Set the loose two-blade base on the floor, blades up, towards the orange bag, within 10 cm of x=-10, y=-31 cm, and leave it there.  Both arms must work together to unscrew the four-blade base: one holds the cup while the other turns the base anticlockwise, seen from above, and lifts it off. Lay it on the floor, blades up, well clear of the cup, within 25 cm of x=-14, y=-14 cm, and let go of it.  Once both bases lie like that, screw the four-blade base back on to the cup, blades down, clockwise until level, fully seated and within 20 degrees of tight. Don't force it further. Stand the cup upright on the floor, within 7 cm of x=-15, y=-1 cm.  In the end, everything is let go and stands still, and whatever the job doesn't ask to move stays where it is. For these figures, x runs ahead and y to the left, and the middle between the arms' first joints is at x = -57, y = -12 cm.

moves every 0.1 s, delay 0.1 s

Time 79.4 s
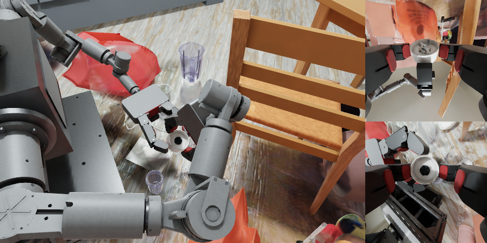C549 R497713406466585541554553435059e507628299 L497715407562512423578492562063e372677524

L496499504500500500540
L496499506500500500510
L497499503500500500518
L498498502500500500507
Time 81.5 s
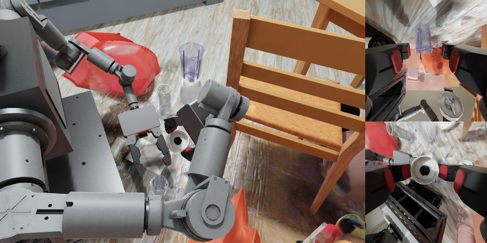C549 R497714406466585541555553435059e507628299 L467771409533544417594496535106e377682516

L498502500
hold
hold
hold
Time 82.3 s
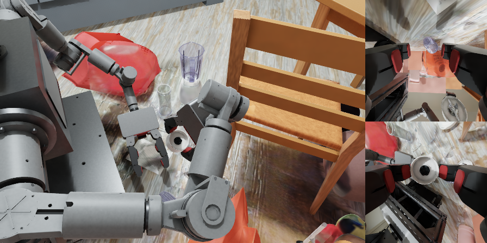C549 R497714406466585541555553435059e507627299 L467771408533544417594496535106e377682515

R499496499499501501490e501494500
R498487496495505502490e501478501
R499477491491511502490e501459502
R502471487489515502490e498447501
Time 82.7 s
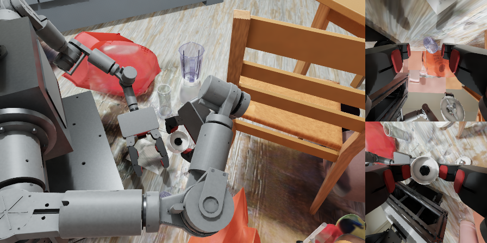C549 R497711404467587537549550429059e507622299 L467771408533544417594496535106e377682515

R508469485488517501490e494444501
R511472486490516500490e491451501
R508481490494511500490e493468499
R503492496498505500490e497487499
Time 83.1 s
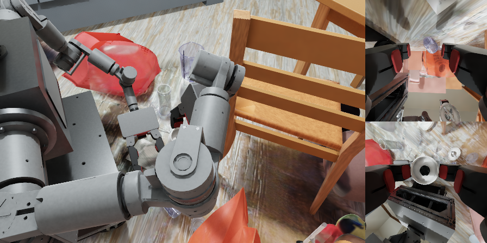C549 R500699398473591531531539413059e506603299 L467771408533544417594496535106e377682515

hold
hold
hold
hold
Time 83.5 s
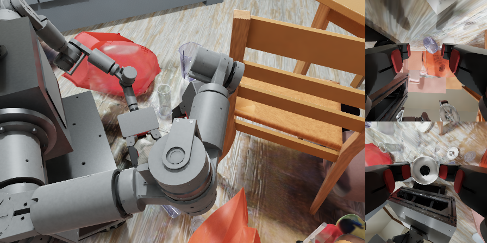C549 R500698398474592531529537412059e505600299 L467771408533544417594496535106e377682515

hold
hold
L499500498501502498500e501500499
L497500493503505494500e504500497
L493499486505511489500e506500495
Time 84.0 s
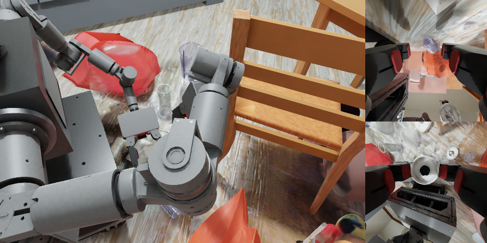C549 R500698397474592531529537412059e505600299 L467771408533545417594493533106e378682515

L490499480508516485500e510500492
L488499476510520480500e512500490
L487500476512524475500e514499489
L487501476513528471500e517499486
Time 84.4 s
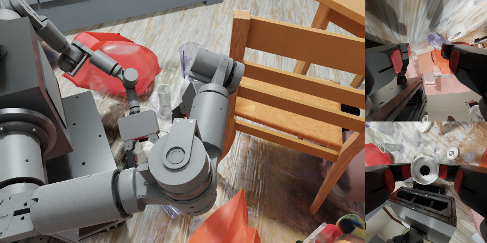C549 R500698397474592531529537412059e505600299 L463771400523548416594467507106e382682511

L490502477514531468500e519498484
L493503480514532466500e520497484
L498503484515533464500e519496484
L504503488515534463500e520495483
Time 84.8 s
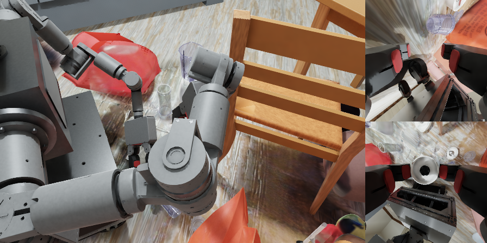C549 R500698397474592531529537412059e505600299 L459772391510558419561432459106e390681505

L512501491515534463500e520493481
L517499495516533464500e519493482
L522497497515532465500e518492482
L528494499515531466500e517491483
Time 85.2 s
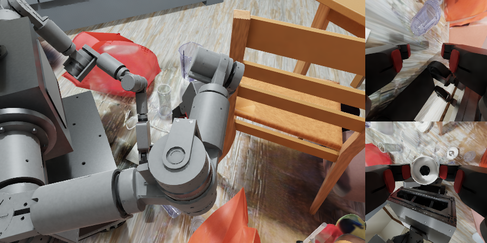C549 R500698397474592531529537412059e505600299 L464772387507571430492430429106e398678497

L530491500514528469500e516491484
L530488501513525473500e514492485
L529488501512521477500e512493487
L525488500509516481500e509494490
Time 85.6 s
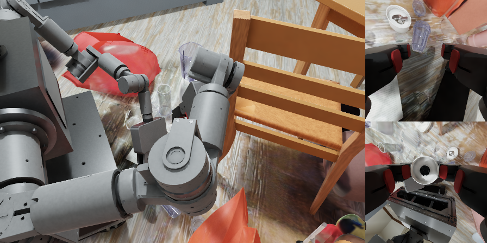C549 R500698397474592531529537412059e505600299 L476768387513580441439459432106e404675491

L519490500507512486500e506496493
L511494501504507492500e504497495
L504498500502502497500e502499498
hold
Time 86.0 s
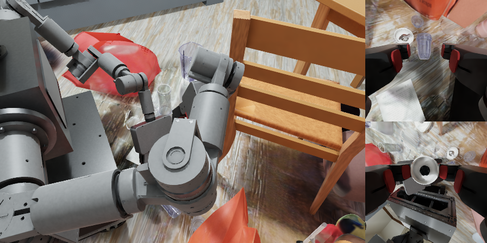C549 R500698397474592531529537412059e505600299 L483764387519581445424477440106e406674488

hold
hold
hold
L500505498
L499510496
